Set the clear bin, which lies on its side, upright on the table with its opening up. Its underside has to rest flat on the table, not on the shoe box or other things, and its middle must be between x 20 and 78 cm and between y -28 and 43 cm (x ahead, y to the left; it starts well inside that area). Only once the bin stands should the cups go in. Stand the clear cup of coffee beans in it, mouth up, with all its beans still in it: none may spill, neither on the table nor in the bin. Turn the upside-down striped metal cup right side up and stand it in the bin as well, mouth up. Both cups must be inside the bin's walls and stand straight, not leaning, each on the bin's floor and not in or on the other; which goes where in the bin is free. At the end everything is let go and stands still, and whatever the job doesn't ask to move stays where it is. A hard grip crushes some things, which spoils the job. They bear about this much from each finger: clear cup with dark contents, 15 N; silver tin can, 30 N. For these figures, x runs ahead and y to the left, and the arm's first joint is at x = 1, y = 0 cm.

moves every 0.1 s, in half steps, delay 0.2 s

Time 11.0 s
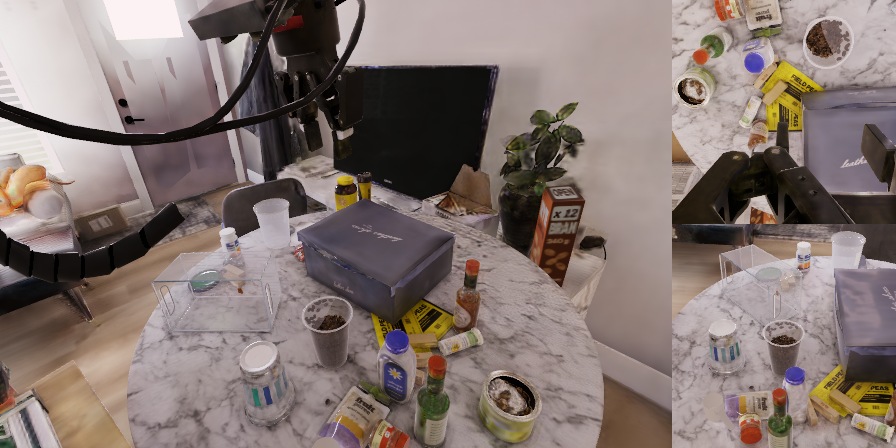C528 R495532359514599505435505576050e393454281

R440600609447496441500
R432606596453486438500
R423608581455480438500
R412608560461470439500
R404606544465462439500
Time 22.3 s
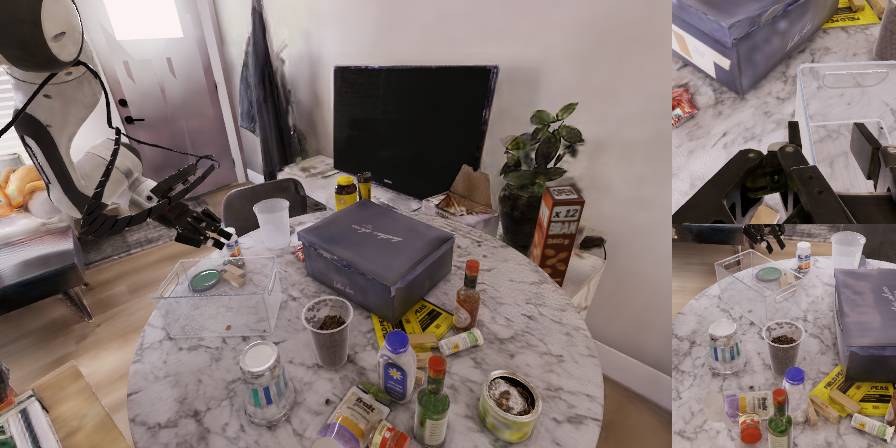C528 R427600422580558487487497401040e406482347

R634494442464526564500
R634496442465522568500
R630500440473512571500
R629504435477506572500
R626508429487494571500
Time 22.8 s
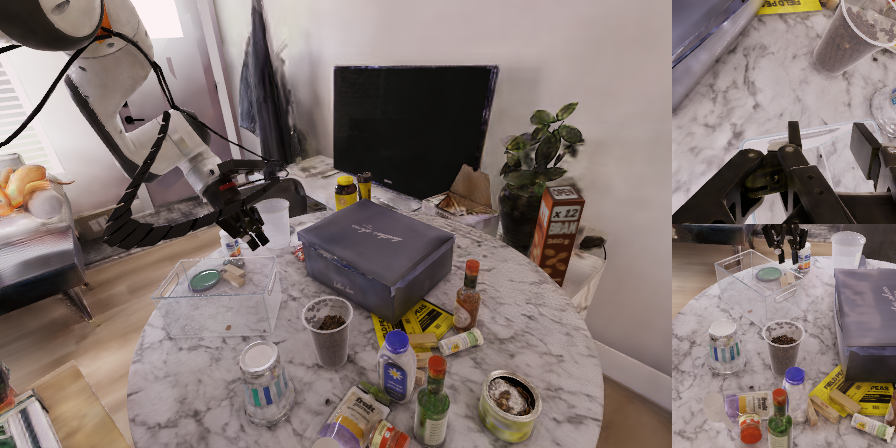C528 R452598409552574458474467409040e420479339

R622510424493486572500
R610510427500482566500
R599508430503482561500
R573504449504484549500
R553504464503484539500
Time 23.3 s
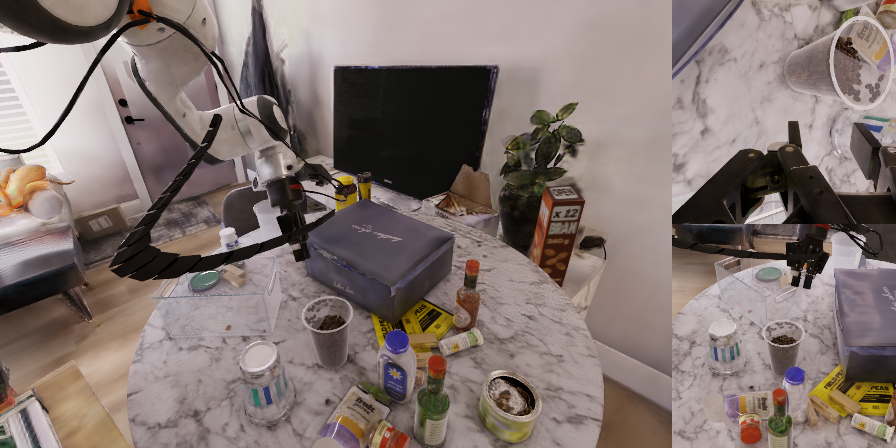C528 R477599394519585451493451413040e434478331

R526504487505488527500
R508506501504490517500
R497508506503494510500
R495508507503496508500
R497508508503496508500
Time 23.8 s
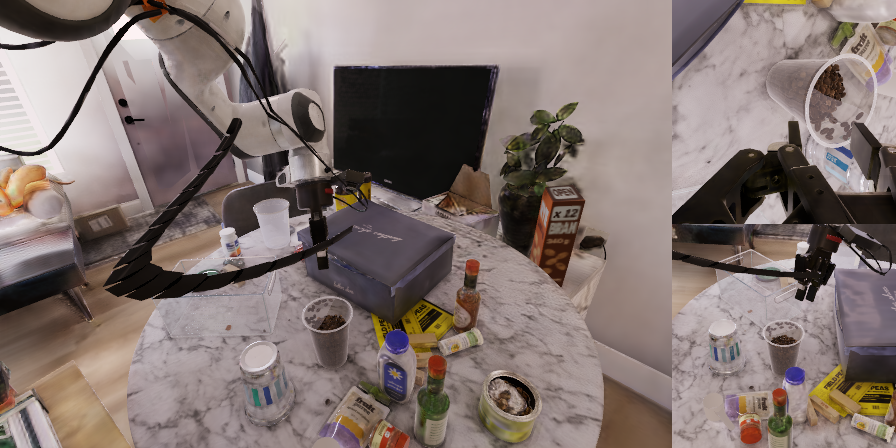C528 R486599387507588452506452412040e439478325

R497508508503496508500
R499508508501498506500
R501506506
R501506504
hold
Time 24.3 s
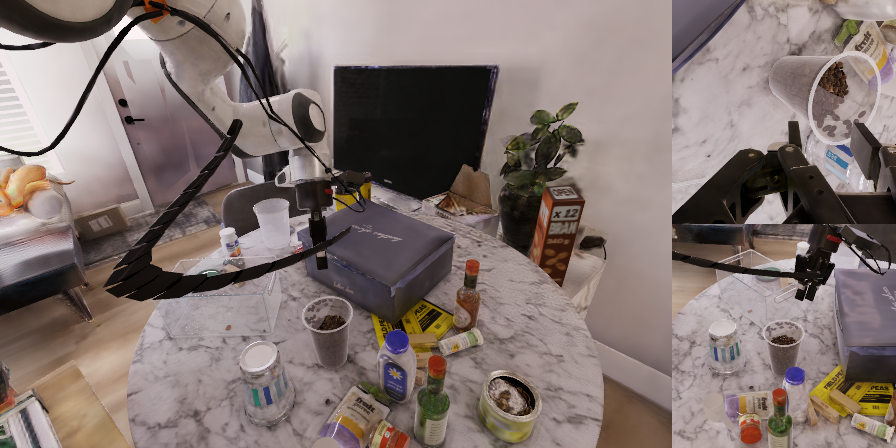C528 R486599388505588453509453412040e439479326

hold
hold
R500496498
R498496498
R498496498
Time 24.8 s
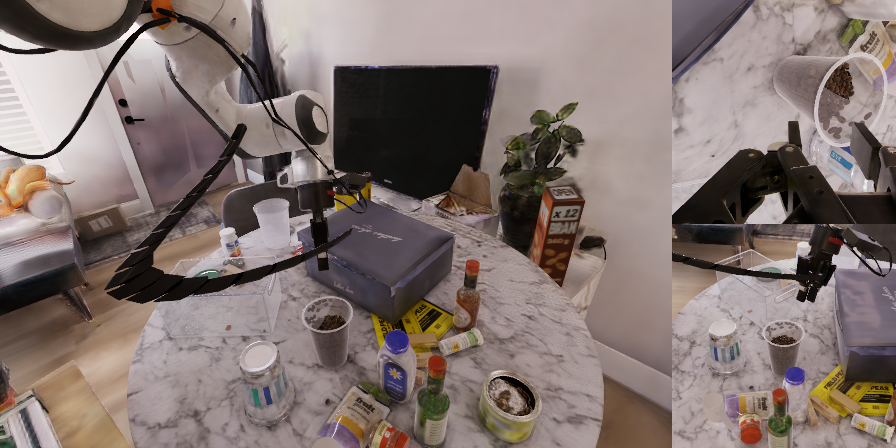C528 R486600389504588453509453412040e441480326

R499496496
R499498496
R499498496
R500518486
R501538476
R502562464
R503582458
R507586461
R509584463503498494500
R508574469503498492500
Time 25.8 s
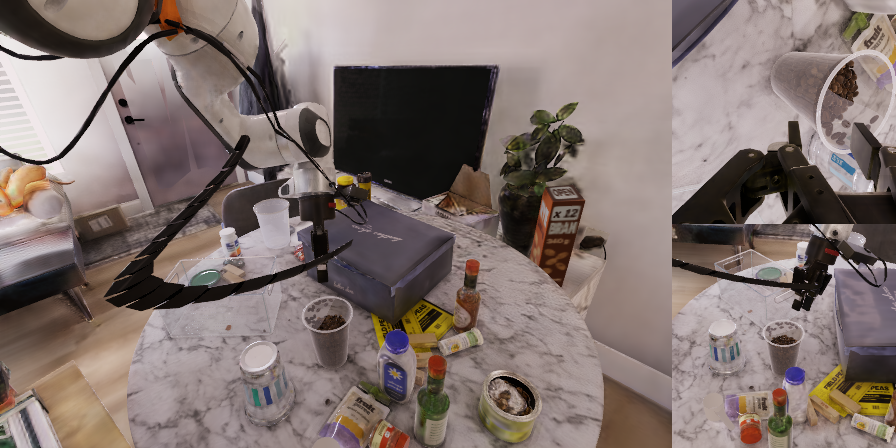C528 R485607385502588452510452413040e442481326

R507566473503498492500
R508546481503498492500
R507528489503498492500
R507514495503500492500
R506508497503500492500
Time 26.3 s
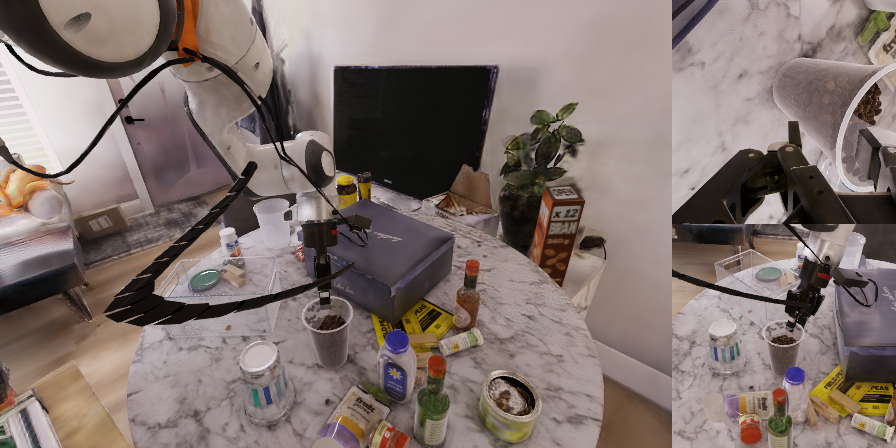C528 R486618380501588452510452413040e445485326

R506508497503500492500
R506508497503498492500
R504506497503498494500
R503502494
R502498496
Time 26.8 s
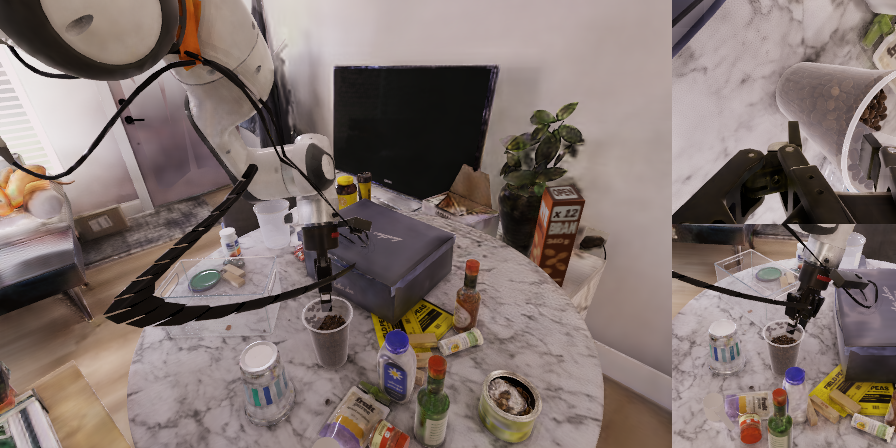C528 R486620380503588453510453412040e446485326

R502494496
R502492498
R500492498
R500494500
hold
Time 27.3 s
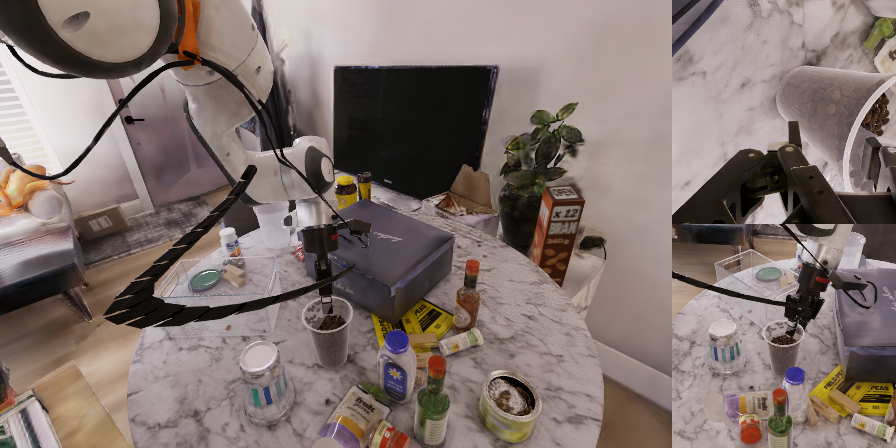C528 R487620379504589454509454412040e446485326

hold
hold
hold
R498502500500500500469
R498502502500500500469
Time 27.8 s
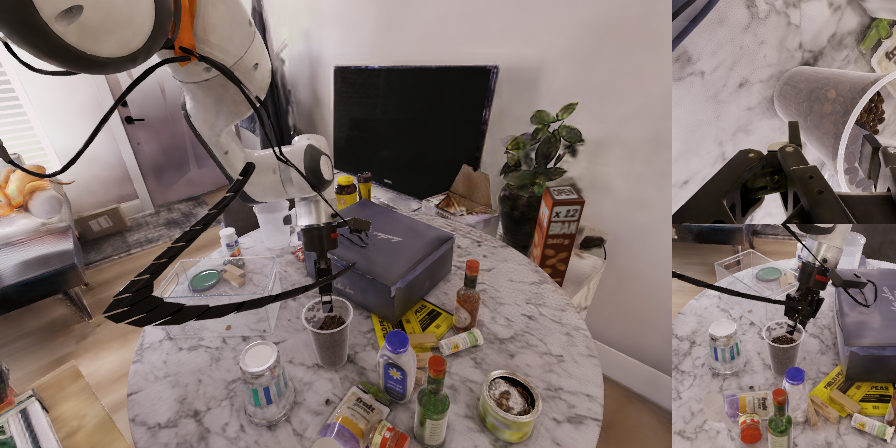C528 R487619379504589454509453412040e445484326

R500502502500500500473
R500500502500500500483
R500500502500500500493
hold
R500484500
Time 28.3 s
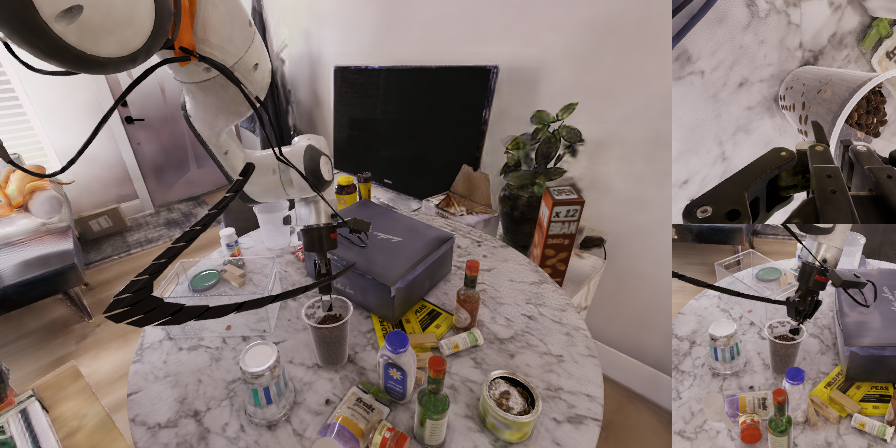C528 R487620379504589454509454412010e445484326

R500470500
R500434502504500500500
R498400500508500501500
R487368504512504501500
R477346503516506502500
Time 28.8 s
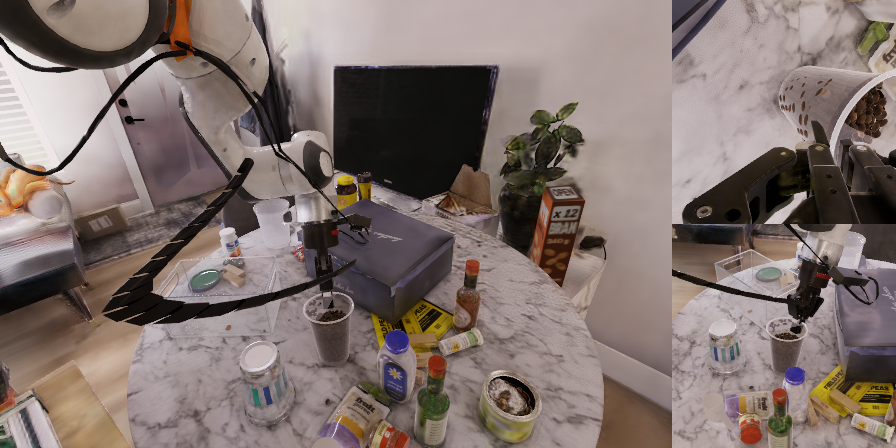C528 R488617380505589455509455411010e443482325

R454346514519516496500
R434354526519524492500
R414372542522534489500
R401386552522542485500
R390402559520548486500
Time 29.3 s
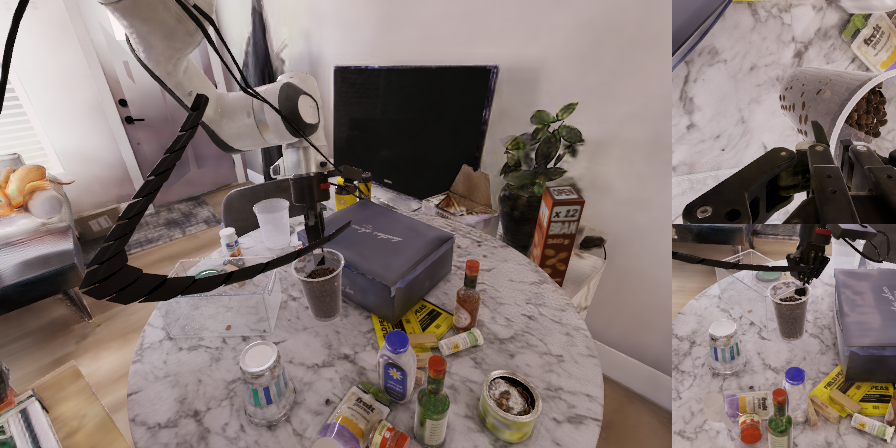C528 R483592387505594467499467406010e431469318

R383414562520554486500
R370434560515562492500
R360450555510568497500
R351476544505572507500
R347494533498574516500
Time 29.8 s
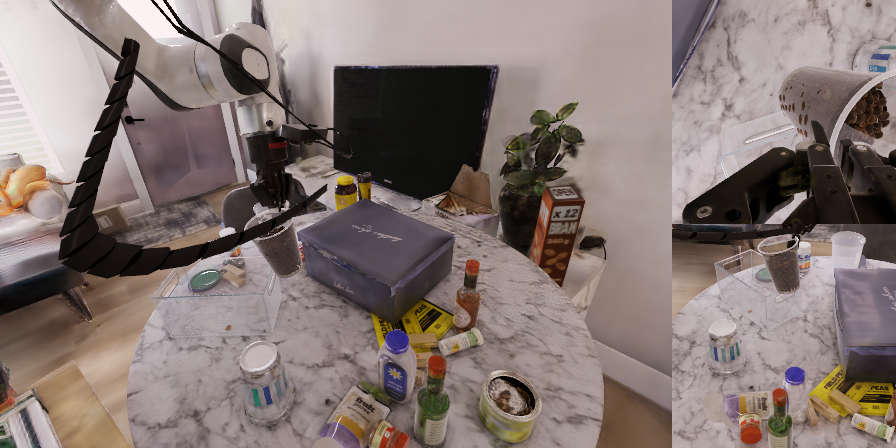C528 R463576400505597478467481408010e418462314

R344512523493574523500
R342524519491574527500
R347530517488572529500
R353534518488568531500
R381528519491556525500
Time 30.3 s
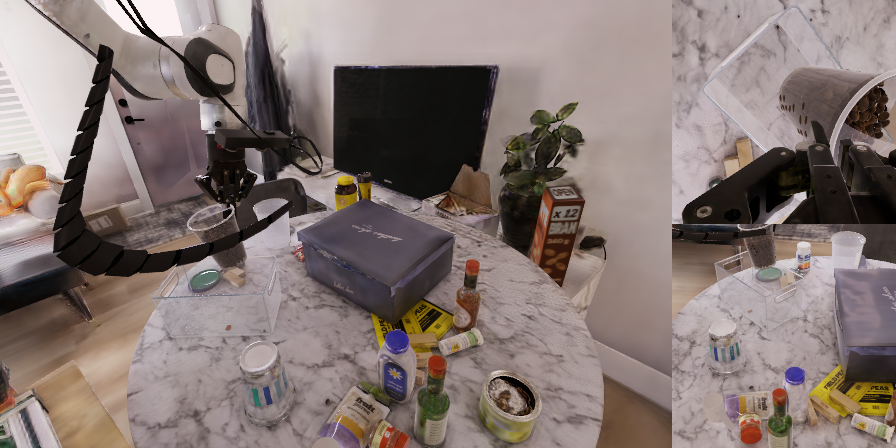C528 R434577406486597480431477432010e413461315

R407524521493544521500
R441514517496528514500
R466504514499516510500
R480498512501508506500
R486496512501506506500
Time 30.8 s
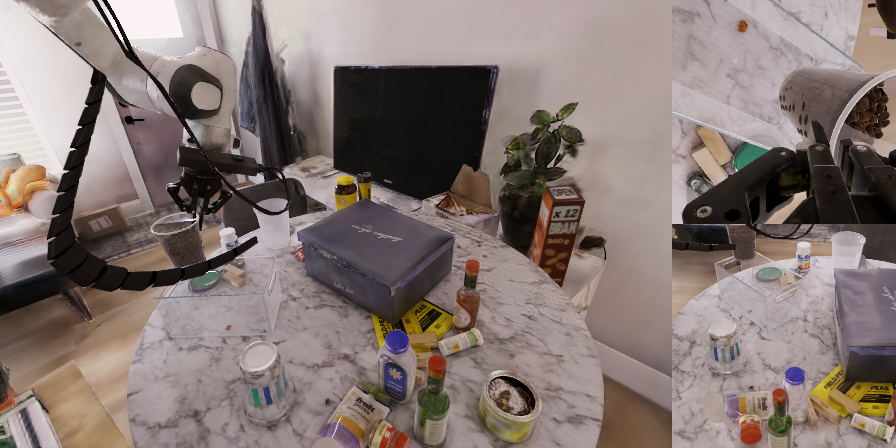C528 R416582407470594482418465456010e413462317

R488496513501504504500
R489496511
R491496509
R493496507
R497498506
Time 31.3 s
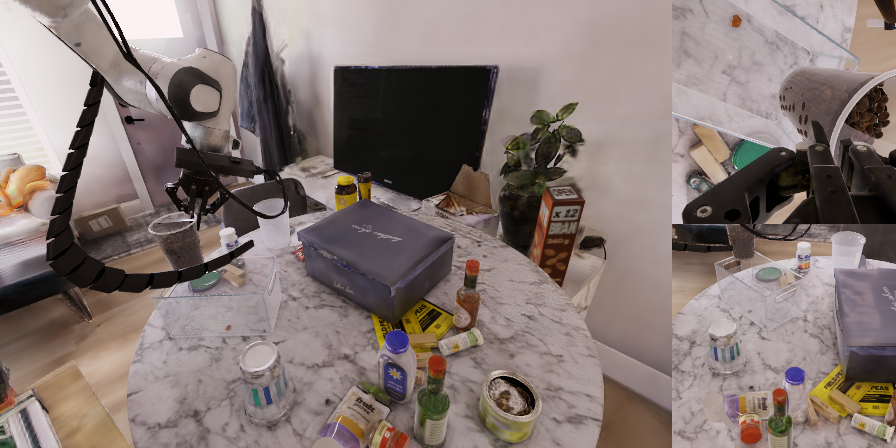C528 R415582408468593483417464458010e413462317

R501498504
R503498504
R503498504
R501498504
hold
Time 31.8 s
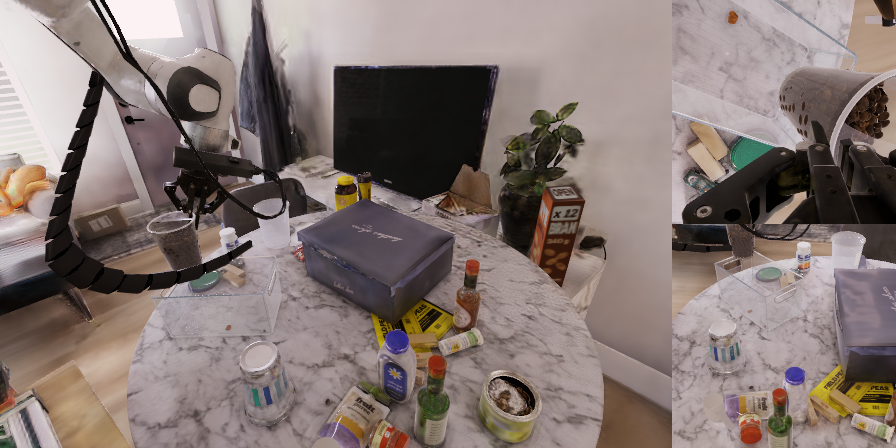C528 R414582408467593484417463458010e413462317

hold
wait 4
R500520496
R500538496
R500576498
R502608498
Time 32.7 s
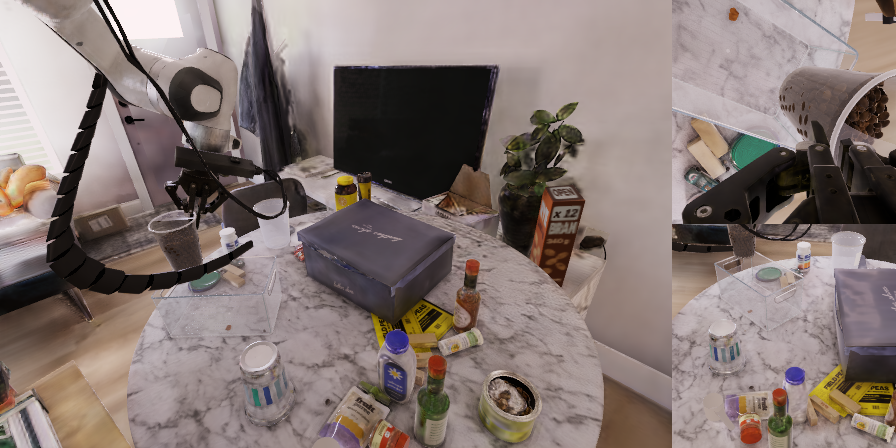C528 R414582409466593484417463458010e414463318

R502634496
R503646494
R501640494
R500628496
R502600496
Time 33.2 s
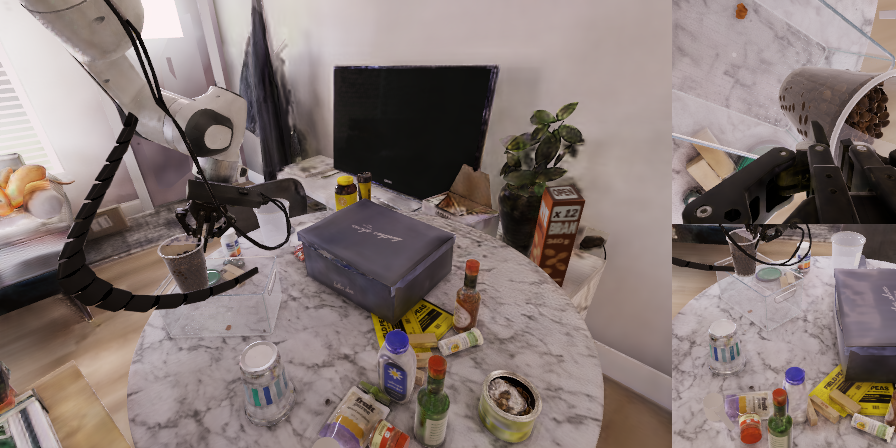C528 R414600409465592484418461459010e422468324

R502574498
R504552499499498494500
R506540501499498494500
R508526501501498494500
R508518503501498492500
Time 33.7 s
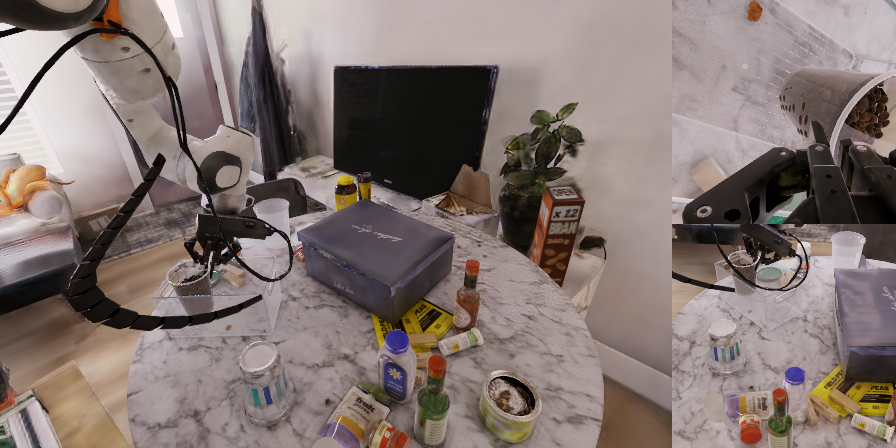C528 R413616409464592484418460459010e428476331

R508512501501498492500
R506510499501496492500
R506508499499496492500
R506508499499498494500
R504508499
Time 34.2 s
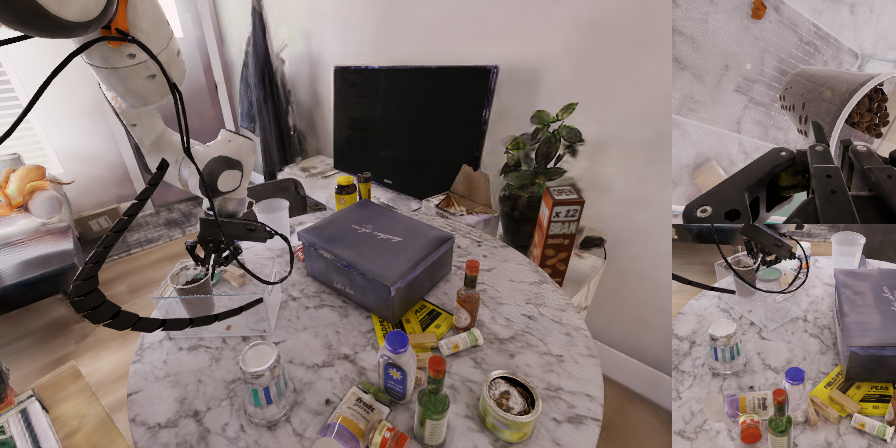C528 R414618409464592484418460459010e429477332

R504504499
R504502499
R504502499
R502502496
hold
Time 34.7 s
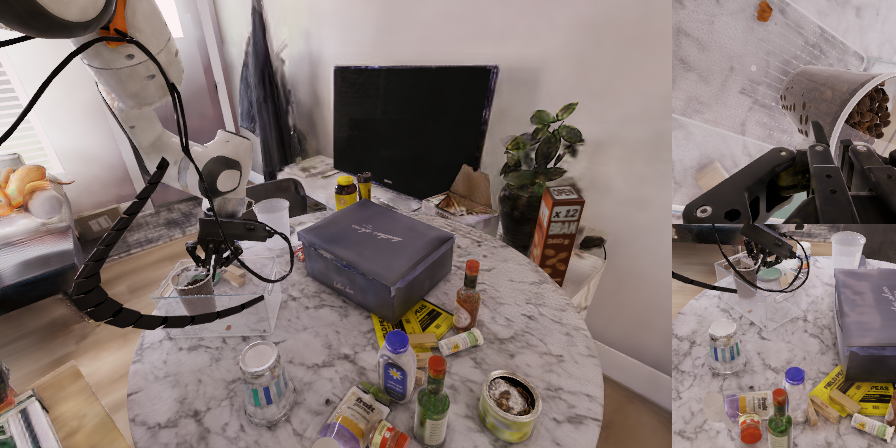C528 R414618409466593483417462459010e428477333

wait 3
R500500498500498500540
R500498498500498500540
R500488498500500500540
R500478500500500500540
R506448503500500500540
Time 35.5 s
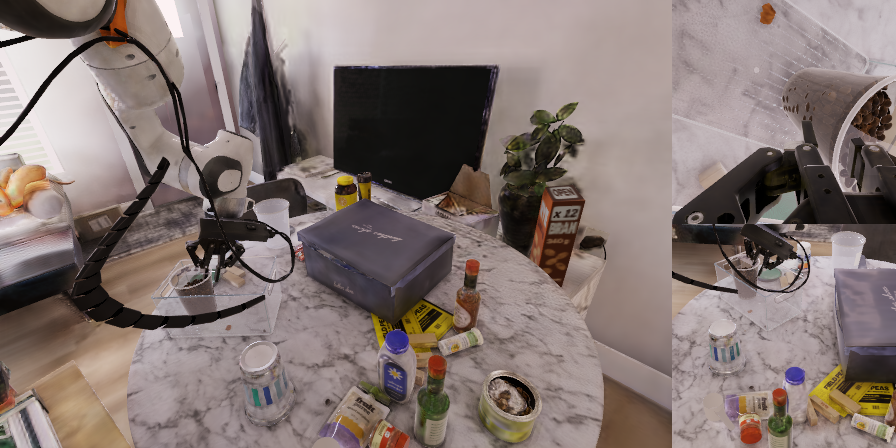C528 R415618409467593483417463458027e428477333

R510418503500500500540
R519404492494502497538
R523400481490504497528
R538420452481508490519
R551442430472512484509
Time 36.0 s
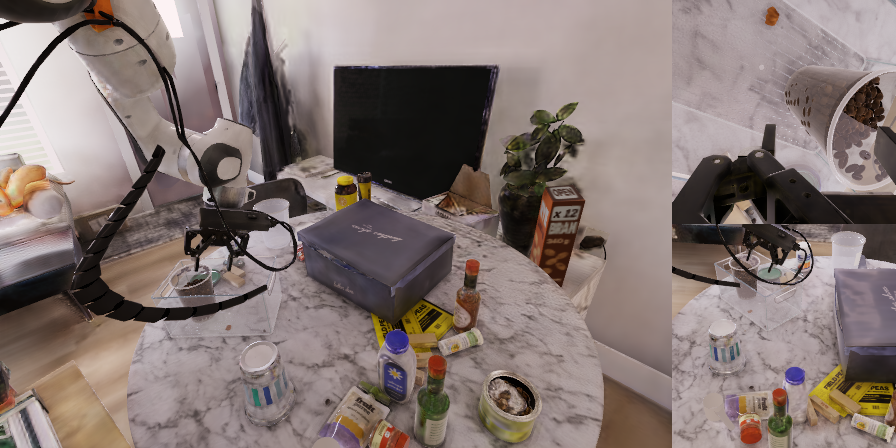C528 R417612410469594483416465458075e426474331

R575460400461516477500
R591470382451520470500
R600470373446522465500
R603468372444522463500
R602466376444522461500
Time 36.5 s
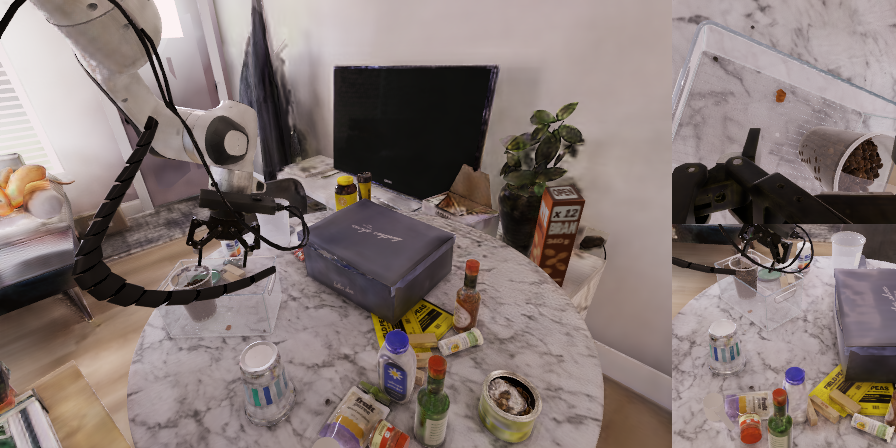C528 R431604395480592466409470473089e422469326

R602464378444522461500
R595466385448522463500
R590470392450522466500
R569478416459518475500
R552486438466514480500
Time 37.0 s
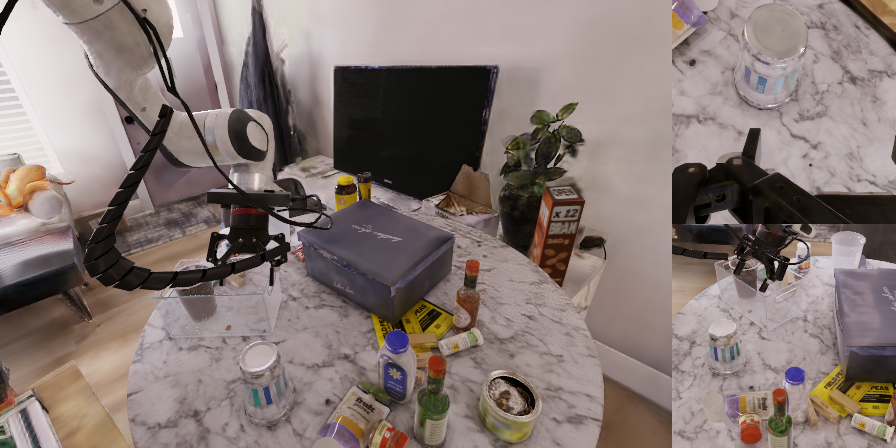C528 R452600371496579438401489493089e423470326

R526492467477510489500
R510494487484506496500
R498492500490504499500
R496492503494502501500
R496492503
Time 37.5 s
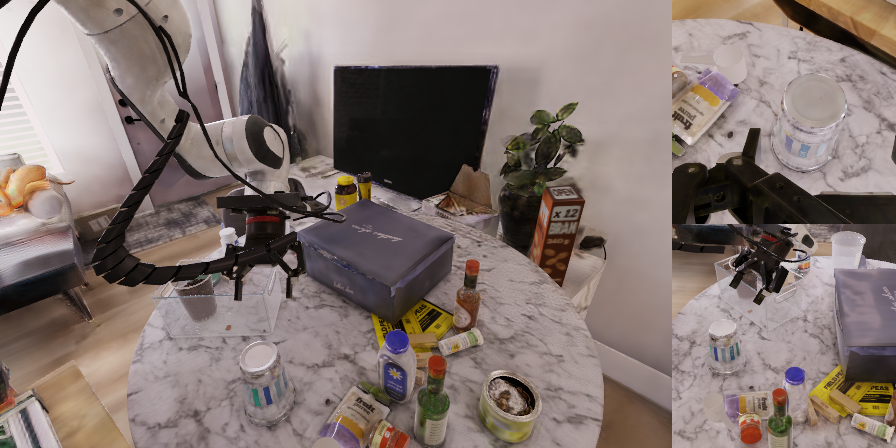C528 R461599360499569427400500502089e425472328

R496492501
R496494501
R496498501
R496500501
R496502501
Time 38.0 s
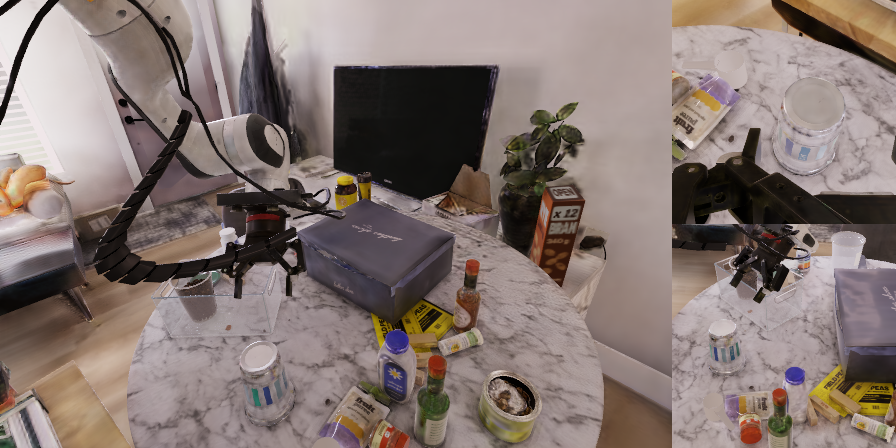C528 R460597361499567426400501502089e425472329

R496500501
R496500501
R496498501
R496498501
R496500500
hold
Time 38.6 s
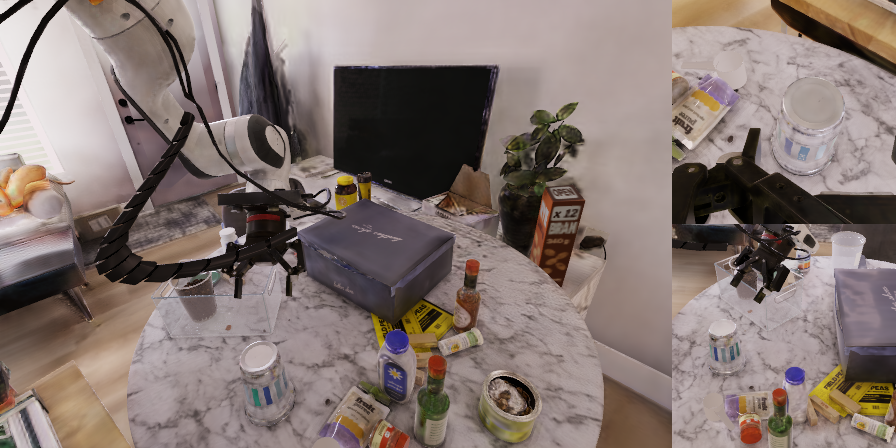C528 R460598361499567425400500502089e426473329

hold
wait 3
R499514492494500501500
R500528484488500501500
R499554474478500501500
R500574468470498500500
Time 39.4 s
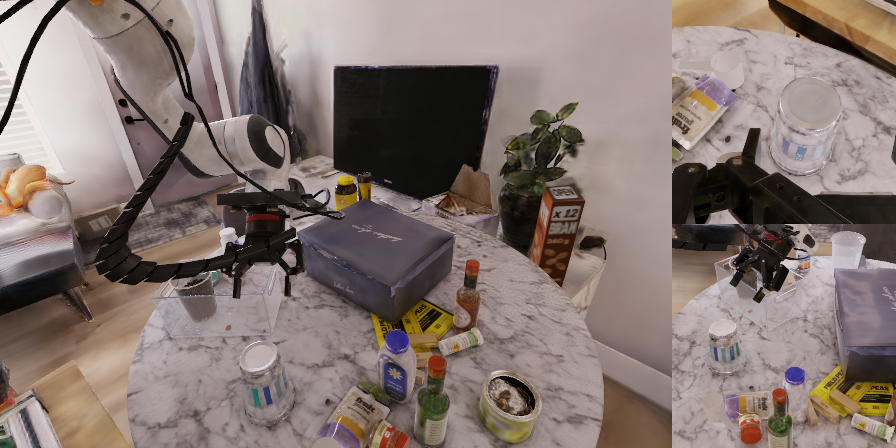C528 R460598360498566425400500502089e426474330

R506582465468498498500
R511582463470498494500
R513572461479498493500
R515560460485498492500
R516550456491496491500
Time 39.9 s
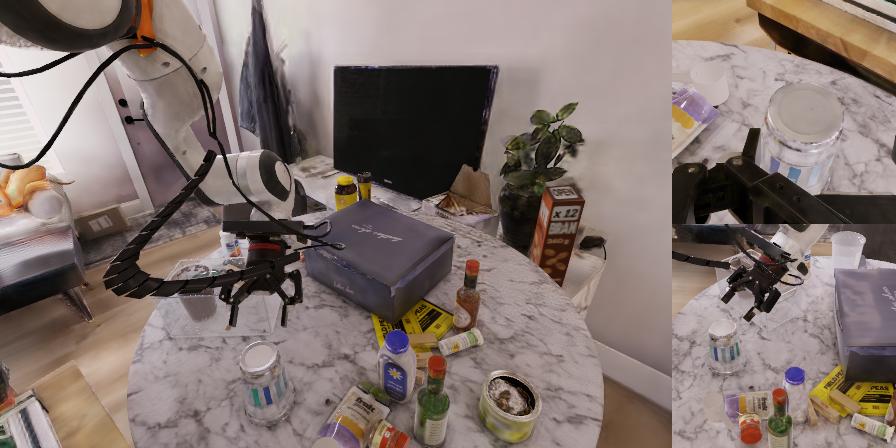C528 R457610353495554416400496503089e431482337

R516546456495496491500
R514544455499496490500
R510544453501496490500
R511534463503496490500
R509524475503494492500
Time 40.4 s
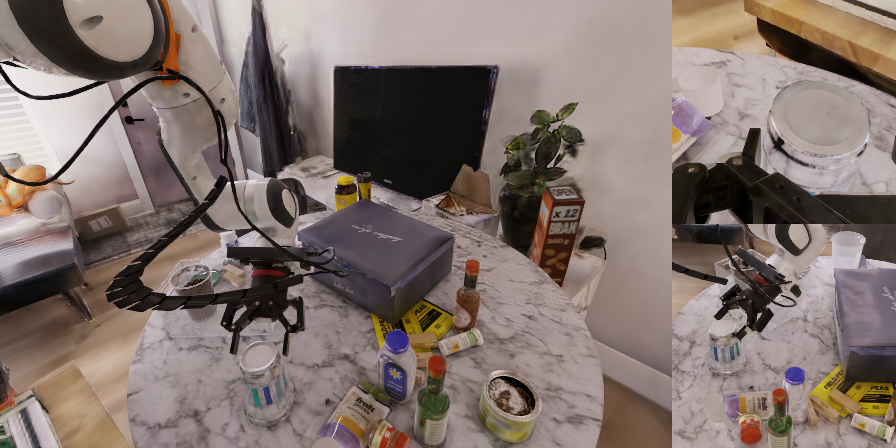C528 R458618346494549413400496504089e434488340

R510514487503496492500
R511510491503496492500
R511510493503496492500
R511510493503496492500
R509508493503496494500
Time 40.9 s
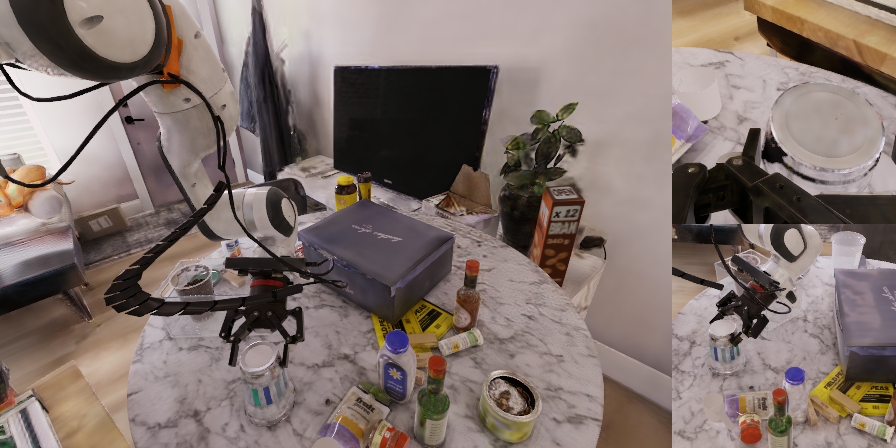C528 R458620343495549413400497504089e435488340

R505504495
R502500496
hold
R500496500
R500494502
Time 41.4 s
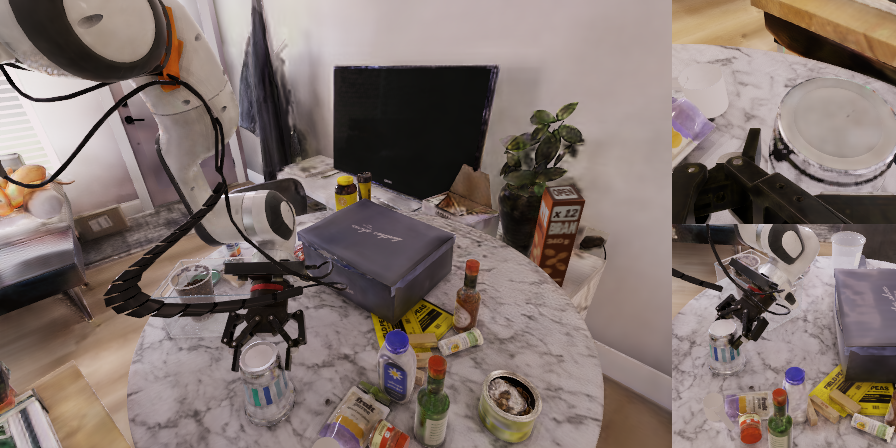C528 R459622342498550413400499502089e435488340

R500494502
R500496500
R500496500
hold
hold
hold
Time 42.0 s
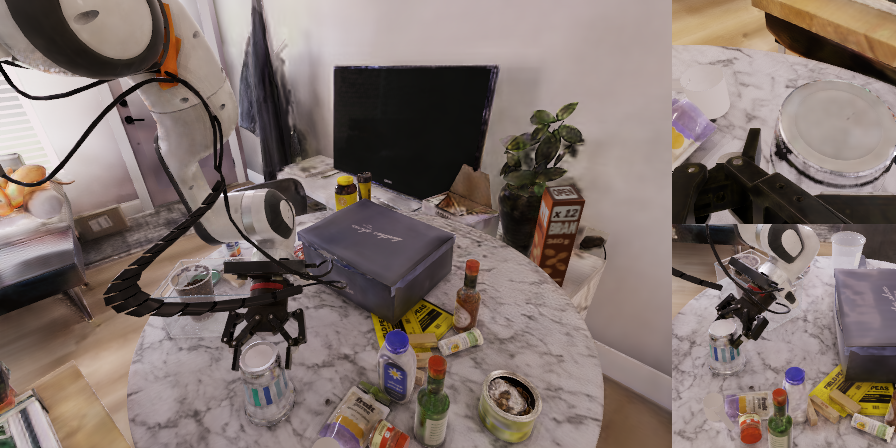C528 R459621342498550413400500502089e434488340

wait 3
R500500500500500500483
R500500500500500500483
R500500500500500500487
hold
R500490500506498501500
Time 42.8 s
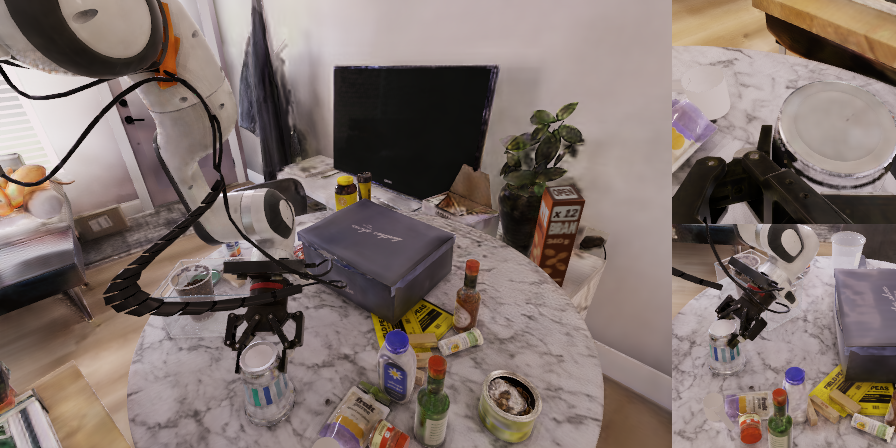C528 R459621342498550413400500502074e434487340

R502480500514498500500
R506470499528494501500
R511462495542490503500
R513464490552488504500
R516468484556488503500
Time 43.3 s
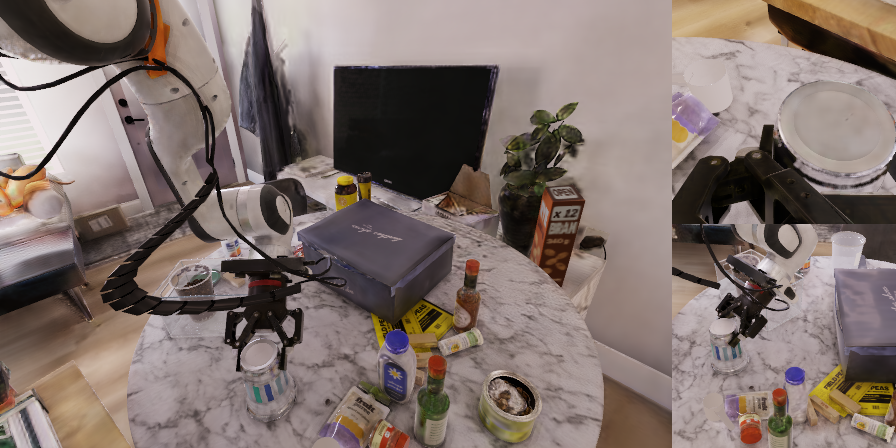C528 R459620343500556417400500500073e432483337

R512476481558488503500
R508482481558486505500
R508488483556486505500
R508490485556486505500
R510494487554488505500
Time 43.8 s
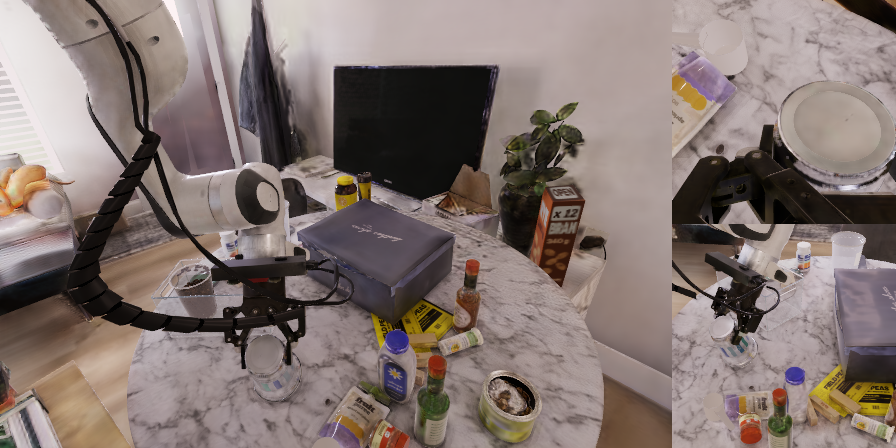C528 R463618343503582442400499493073e426468321

R511498489554488507500
R511504489552488506500
R513508492551490508500
R513510494547490508500
R515510494543492507500
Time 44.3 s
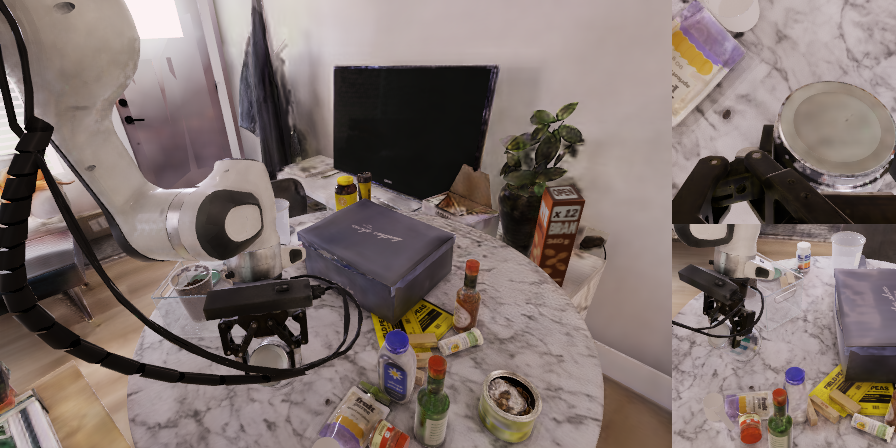C528 R464620342503597474401499485073e421461308

R515510496535492506500
R514508498530492504500
R512508501524494503500
R510510503522494505500
R509512505520494504500
